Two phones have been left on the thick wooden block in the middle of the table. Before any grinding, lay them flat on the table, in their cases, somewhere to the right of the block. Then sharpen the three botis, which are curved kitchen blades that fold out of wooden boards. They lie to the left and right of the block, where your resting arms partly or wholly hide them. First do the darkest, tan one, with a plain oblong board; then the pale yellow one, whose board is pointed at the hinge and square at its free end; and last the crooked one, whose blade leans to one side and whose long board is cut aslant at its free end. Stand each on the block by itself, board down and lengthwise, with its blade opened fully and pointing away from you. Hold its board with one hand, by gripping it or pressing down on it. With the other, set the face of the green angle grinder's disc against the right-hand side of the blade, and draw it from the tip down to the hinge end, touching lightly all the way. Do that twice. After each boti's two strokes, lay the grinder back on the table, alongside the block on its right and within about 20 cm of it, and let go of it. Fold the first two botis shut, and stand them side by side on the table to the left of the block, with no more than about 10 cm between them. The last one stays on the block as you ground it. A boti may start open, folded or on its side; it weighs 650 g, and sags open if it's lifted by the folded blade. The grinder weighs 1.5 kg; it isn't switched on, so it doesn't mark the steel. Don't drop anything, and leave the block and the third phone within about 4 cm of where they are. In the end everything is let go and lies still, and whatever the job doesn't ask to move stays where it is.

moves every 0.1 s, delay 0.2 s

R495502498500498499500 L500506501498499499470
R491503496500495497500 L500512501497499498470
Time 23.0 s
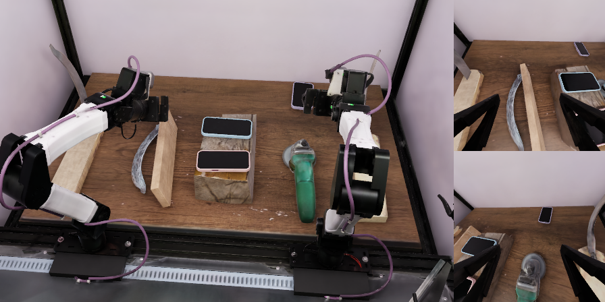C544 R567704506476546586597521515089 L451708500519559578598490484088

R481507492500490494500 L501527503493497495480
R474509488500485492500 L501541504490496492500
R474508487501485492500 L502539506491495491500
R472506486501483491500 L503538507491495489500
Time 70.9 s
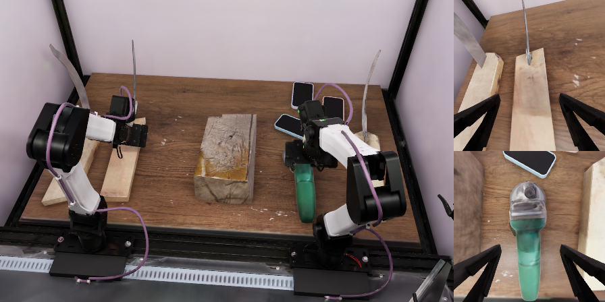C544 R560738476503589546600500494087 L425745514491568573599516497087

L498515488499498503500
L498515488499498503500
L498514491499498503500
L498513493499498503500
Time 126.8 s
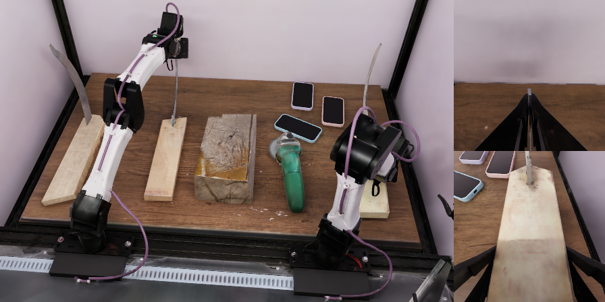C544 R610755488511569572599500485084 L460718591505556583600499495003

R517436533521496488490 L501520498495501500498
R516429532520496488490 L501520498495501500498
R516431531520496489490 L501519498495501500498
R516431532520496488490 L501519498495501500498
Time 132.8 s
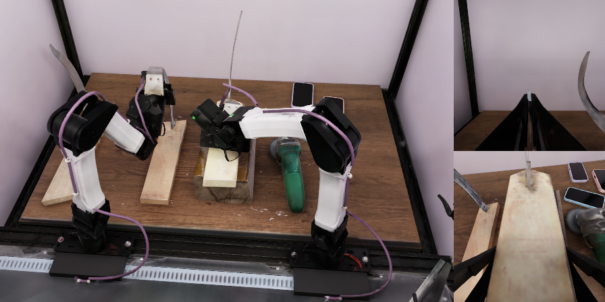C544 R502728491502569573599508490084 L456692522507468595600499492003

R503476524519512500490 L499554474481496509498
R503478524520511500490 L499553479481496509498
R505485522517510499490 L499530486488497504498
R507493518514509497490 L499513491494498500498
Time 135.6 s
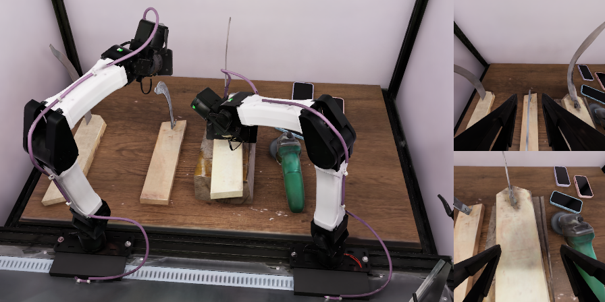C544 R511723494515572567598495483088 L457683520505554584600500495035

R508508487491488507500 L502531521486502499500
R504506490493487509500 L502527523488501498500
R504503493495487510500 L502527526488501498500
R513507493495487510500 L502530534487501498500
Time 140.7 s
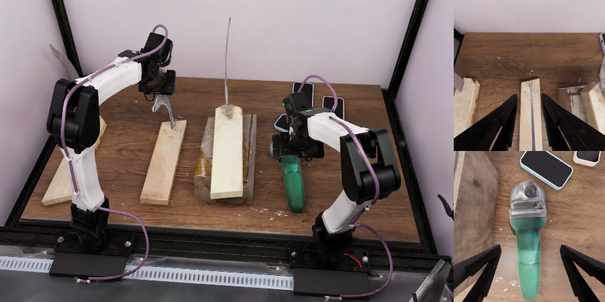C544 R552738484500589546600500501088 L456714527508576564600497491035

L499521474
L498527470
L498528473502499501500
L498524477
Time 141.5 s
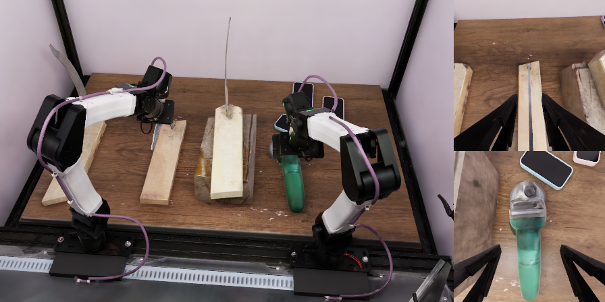C544 R552738484500589546600500501088 L456727512510574567599498488035

L497528486505497500500
L498521491505497499500
L499514495505497499500
L499511496505497499500
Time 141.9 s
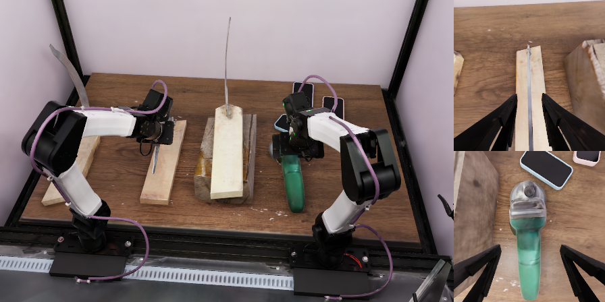C544 R552738484500589546600500501088 L455739504509574567599499487035

L498509497505497500500
L499508498503497500500
L499510497
L499511496
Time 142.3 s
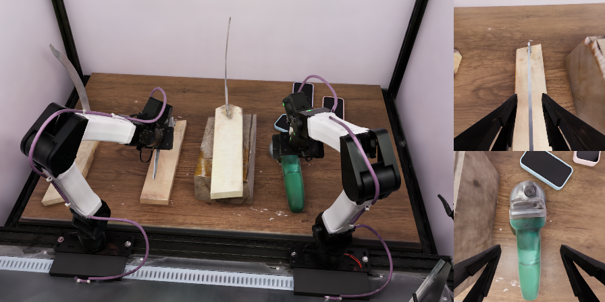C544 R552738484500589546600500501088 L455741504509570570599499488035

L499506495
L499502494
L499490492
L498478489
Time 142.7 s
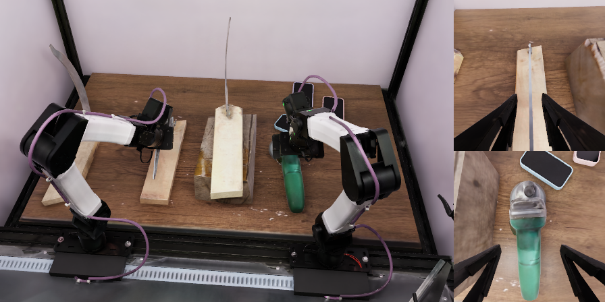C544 R552738484500589546600500501088 L455741504509570571599499489035

L498463486
L499449487
L498445486
L495450483499499503500
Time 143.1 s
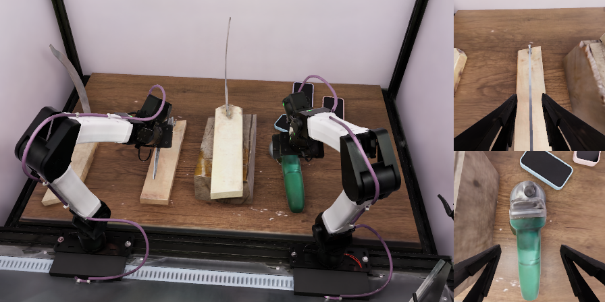C544 R552738484500589546600500501088 L455735502510570571599498489035

L507471483497498506540
L521490484497497508540
L531503487497496509539
L533509490498494510514
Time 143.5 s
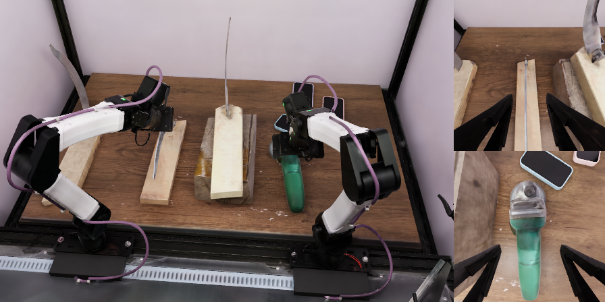C544 R552738484500589546600500501088 L458718499512567573599496487061

L531505494501492509509
L530498497503491508500
L532496497504492507500
L533496497504492508500
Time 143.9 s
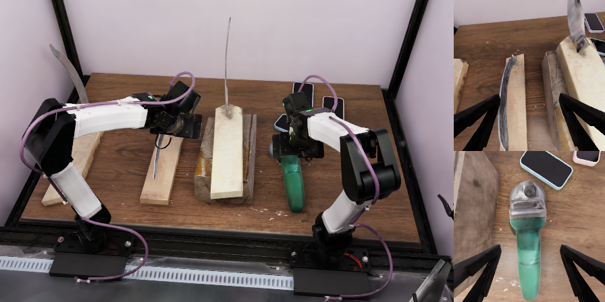C544 R552738484500589546600500501088 L472722496508571570599503486087

L531497496504492508500
L532498495504492509500
L530499495504493509500
L526498495504493509500
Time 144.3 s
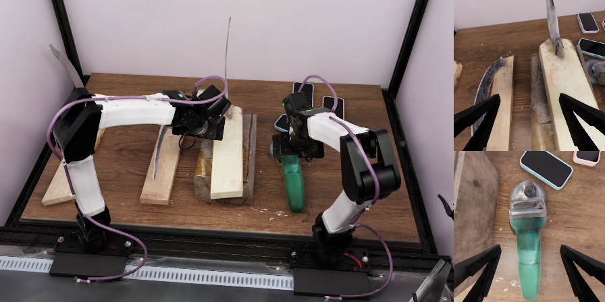C544 R552738484500589546600500501088 L487722495503570571599507489087

L514498496504494508500
L509499495504494508500
L506499495504495508500
L508499495504496507500
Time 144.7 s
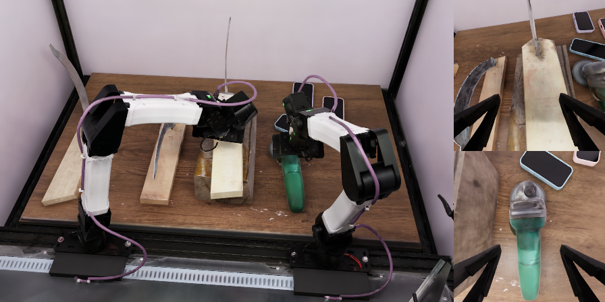C544 R552738484500589546600500501088 L498723494498570572599511492087

L508500494504496507500
L504499495503496507500
L502497496504497507500
L501497497504497507500
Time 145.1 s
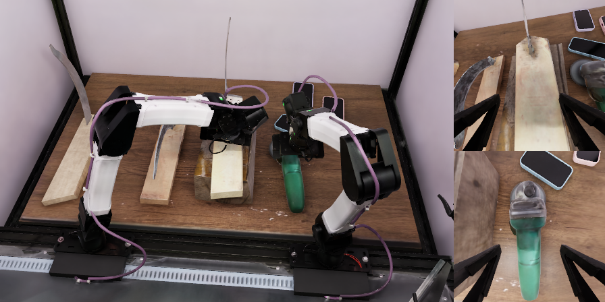C544 R552738484500589546600500501088 L503724493495569572599513494087

L500497496504497507500
L502497496504498507500
L500498496504498506500
L497497497503498506500
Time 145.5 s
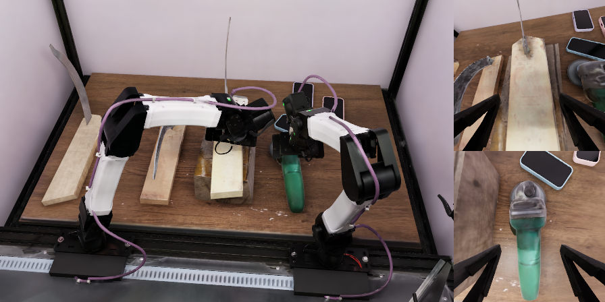C544 R552738484500589546600500501088 L506725493494569572599514495087

L495496498503498506500
L494495499504498505500
L494496499504498505500
L493496499504499506500
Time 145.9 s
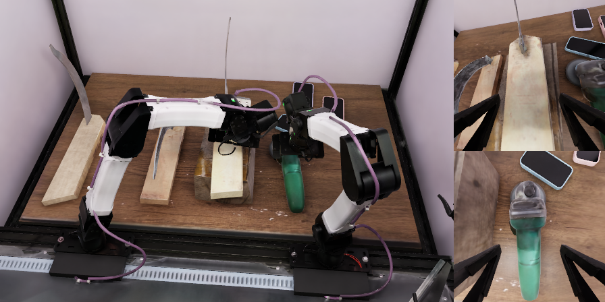C544 R552738484500589546600500501088 L507725492493569572599515495087

L493496499504499506500
L494497499503499505500
L496498499502499504500
L498498500
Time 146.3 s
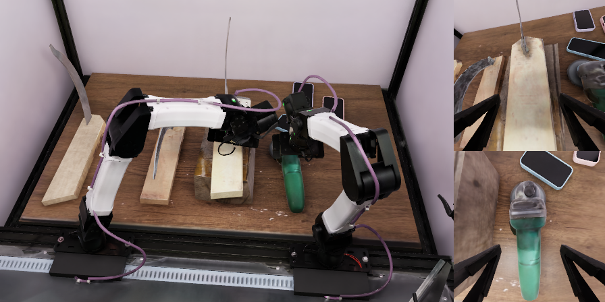C544 R552738484500589546600500501088 L506724492491567573598517496087

hold
hold
hold
hold
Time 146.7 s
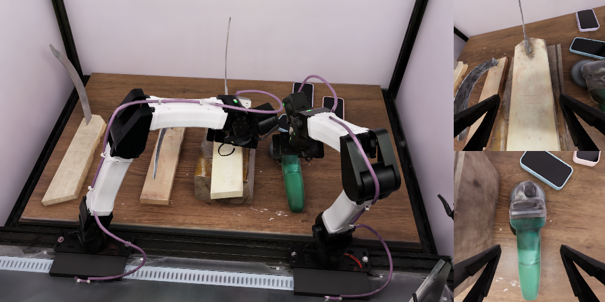C544 R552738484500589546600500501088 L505724492488566574598520498087

hold
R500504500
R500509500
R500522501
R499534501500499500500
R500544499
R500545498
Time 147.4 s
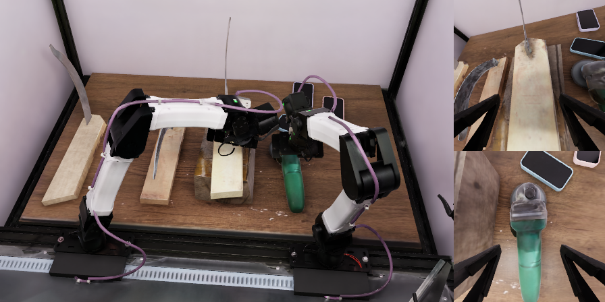C544 R551740485500588547600500501088 L505724492488566574598521498087

R499536500
R498529502503499501500
R499524501503499501500
R499522499
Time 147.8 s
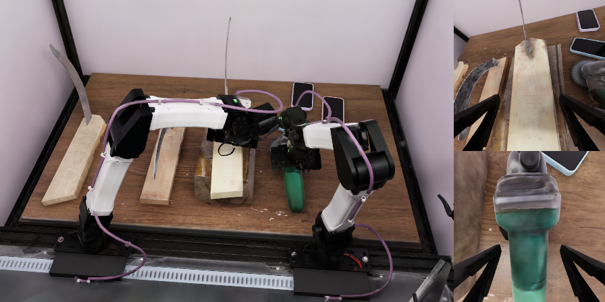C544 R552752485500590544600499501088 L505724492488566574598521498087

R500519498
R500516497
R500513496
R500510495
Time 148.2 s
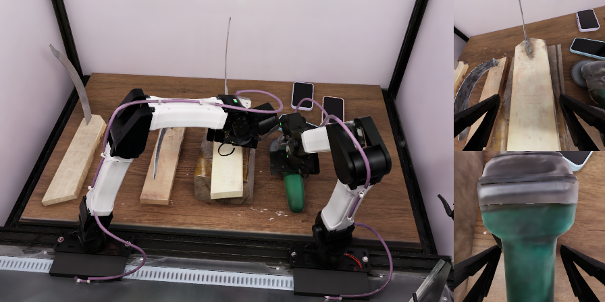C544 R551756486500588547600500501088 L505724492488566574598521498087

R501509493499499500460
R501509492498499500460
R502510491498499500460
R502510491498499499460
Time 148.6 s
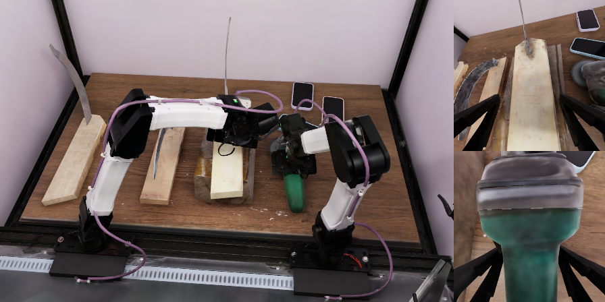C544 R551757487499588548600500501070 L505724492488566574598521498087

R502510491498499499460
R502509492497499499460
R500499502502500501490
R497488513508500502490
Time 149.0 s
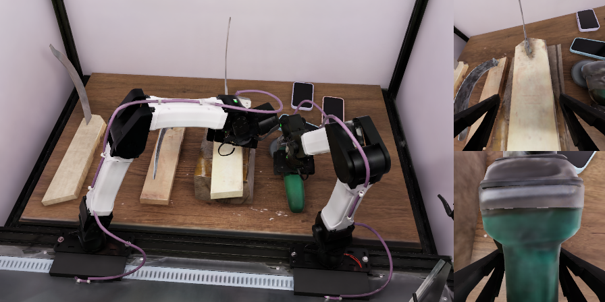C544 R551757487499587549600501501065 L505724492488566574598521498087

R495480521512500503490
R494467528516500505490
R492455535520500507490
R490442542524500509490
R490441542525500509490
R490442542525500509490
R489427544526499512490
R489427544526499511490
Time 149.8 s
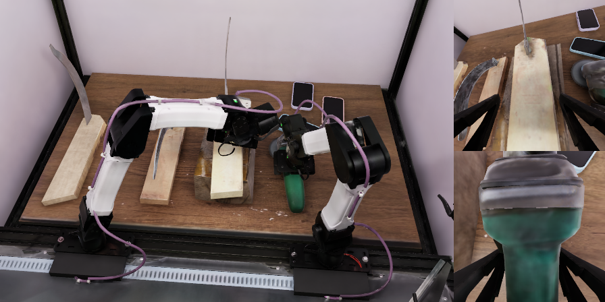C544 R551757487498587549600502501065 L505724492488566574598520497087

R489428544526499510490
R489429547527499508490
R489429550528499508490
R489429550528499508490
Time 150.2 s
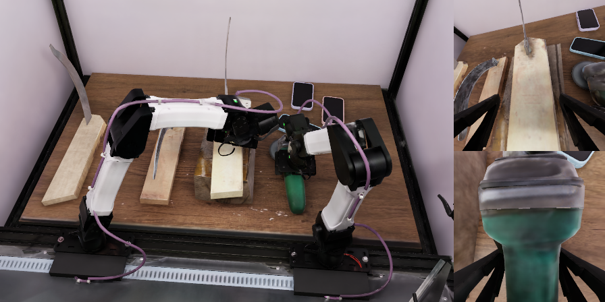C544 R551756486495588547600505501065 L505724492488566574598520497087

R489429550528499508490
R489430550529500507490
R489433550529500506490
R490442546526500505490
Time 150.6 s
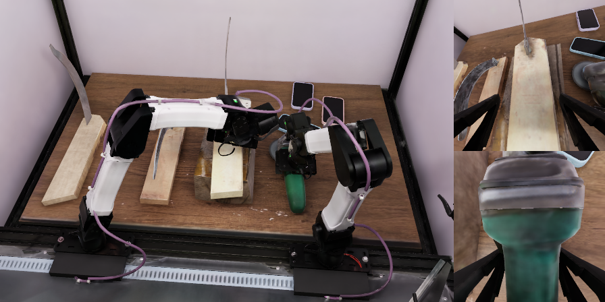C544 R551755486493588547600507501065 L505724492488566574598520497087

R491440540523499508490
R493444533519498510490
R494442523513496514490
R493440515508494516490
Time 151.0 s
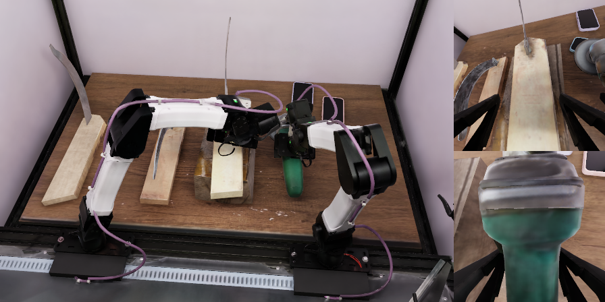C544 R549742494489580559599511503065 L505724492488566574598520497087

R491443509505492516490
R486443506503489519490
R482443503501487521490
R480452502500486520490
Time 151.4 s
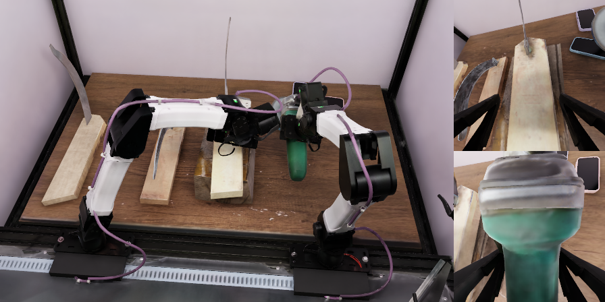C544 R551728497482577561598521503065 L505724492488566574598520497087

R477451504499485523490 L500502500
R474451506498483526490 L500503500
R474464506498485523490 L500503500
R471465510497484525490 L499508500500500502500
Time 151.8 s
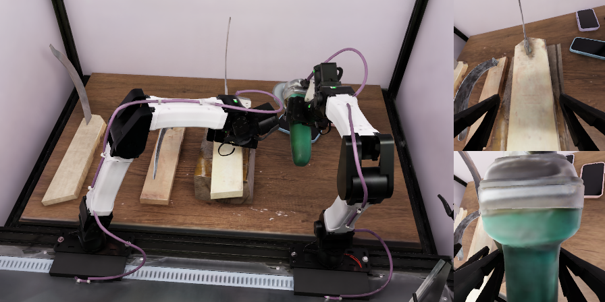C544 R551713496469575558594535506065 L505724492488566574598520497087

R468466510496483528490 L499512500
R465461510492481533490 L499516500500500504500
R465454512493480536490 L499521500500500505500
R464448510494480538490 L498522500500500505500
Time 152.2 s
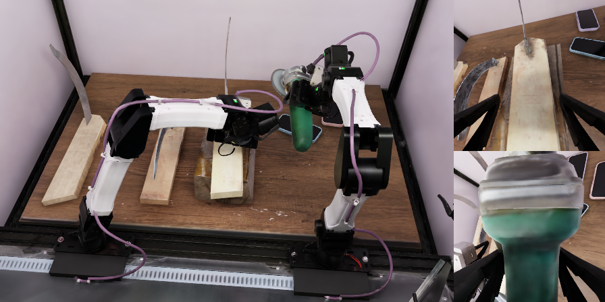C544 R550703499455572553587548507065 L506724492488566574598520497087

R462445507494480540490 L497521500501500505500
R461444502492480543490 L496516499501500505500
R460444499490479545490 L496513499501500504500
R462449497486480546490 L493511499501500504500
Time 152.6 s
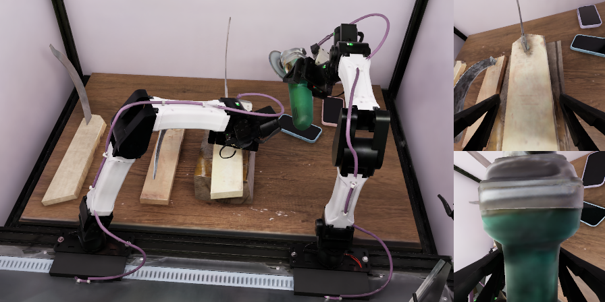C544 R548691505440565547576564510065 L506727492488566574598521497087

R465453496483481546490 L490511500501500504500
R467456495481482547490 L486510500501500504500
R469457494479482548490 L485507500501500503500
R471455494478482549490 L487502501
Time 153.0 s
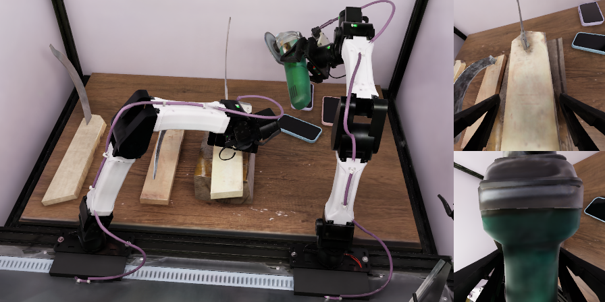C544 R544679510426554540561579509065 L505729492487566574597522497087

R472450494477482551490 L491497501
R474447495477482551490 L493498501502500495500
R476445495476483552490 L493502501502500489500
R477448500475485549490 L493507500501500485500
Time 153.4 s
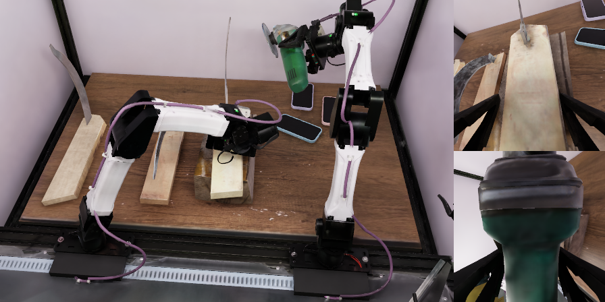C544 R541674515416543532545589499065 L504731492487566574597523497087

R479453504474486546490 L497509501500500482500
R478456511476486539490 L499510502499499485500
R478462504483485535490 L500508503499499489500
R478468495490485533490 L498506503499499494500
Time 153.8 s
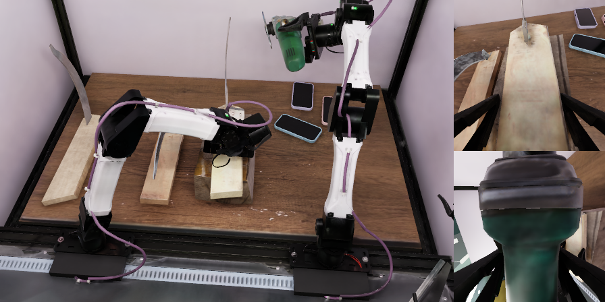C544 R539667522410531530527595483065 L504733491496566575599510496087

R476471493492485532490 L499505502500499494500
R474471492493485530490 L499505502500499494500
R469462487498485525490 L499504502500499494500
R465451479505483521490 L498502502500499495500
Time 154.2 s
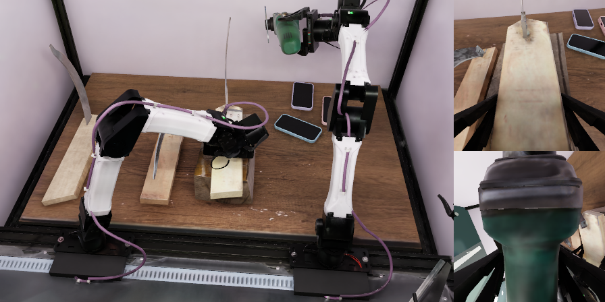C544 R539668532408522533511594467065 L504735491499567574600506496087

R461447470508482518490 L498500502500499495500
R465447461509480514490 L499500502500499495500
R469452456511480509490 L498500502500499495500
R473459457511481505490 L498500502500499495500
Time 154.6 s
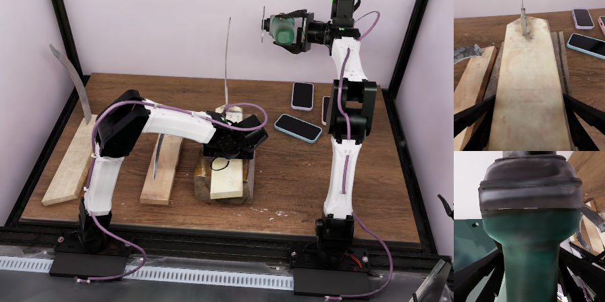C544 R535668539408511537494591459065 L504736491500567574600505496087

R481468461511484502490 L499499501500499496500
R488476467509488501490 L498498501
R492481473508490501490 L498499501
R494483476508492501490 L498499500
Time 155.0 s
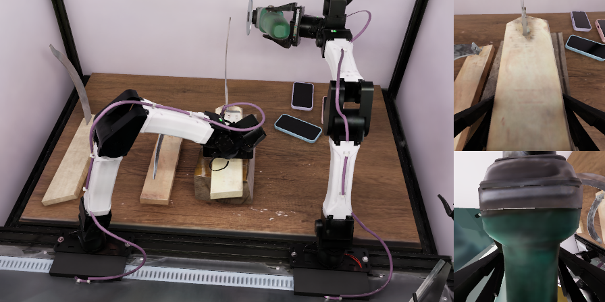C544 R528661535404504528493592461065 L505736491502567574600501496087

R494484477508492500490 L498500500
R494485477508492500490 L498500500
R494488478507493500490 L498500500
R495490483506495500490 L498501500
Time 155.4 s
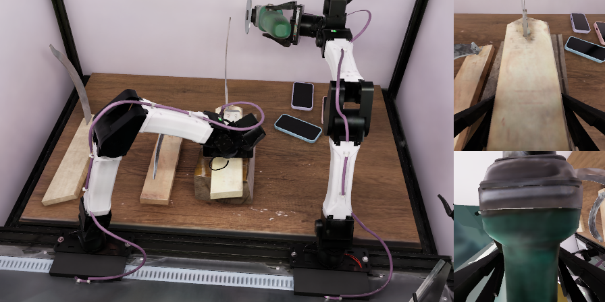C544 R528659533403503525493592462065 L505735492503567574600500497087

R496494490504497500490 L498501500
R498498499 L498500500
R500505507 L498500500
R501510512497504500490 L498501500
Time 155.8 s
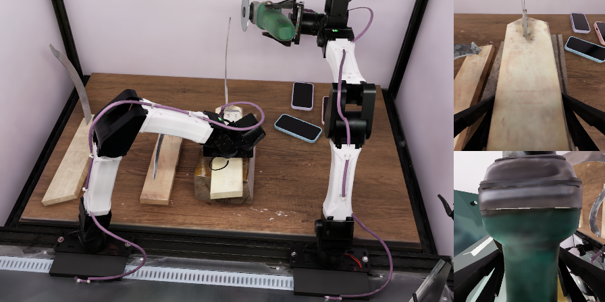C544 R527654526402501518495595468065 L505735492503567574600500497087

R502510514496504500490 L498501500500500501460
R502510514496505500490 L498501500500500501460
R502510513496504500490 L500500500500500501460
R502509511496503500490 L500500500500500501460
